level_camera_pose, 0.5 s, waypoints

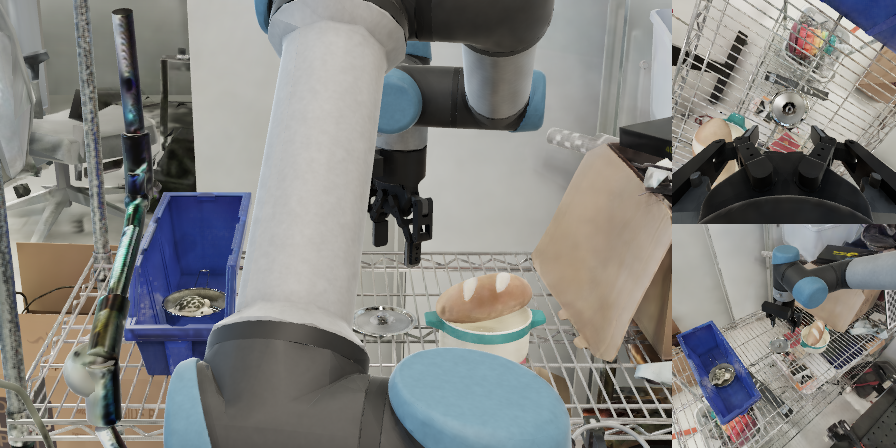R 84 551 1367, -1 100 1, -49 -2 87, 76. Camera 665, 0 35 94, 100 0 0
R521638592499600501451498587076

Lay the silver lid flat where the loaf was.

R517639593500600500451500587076
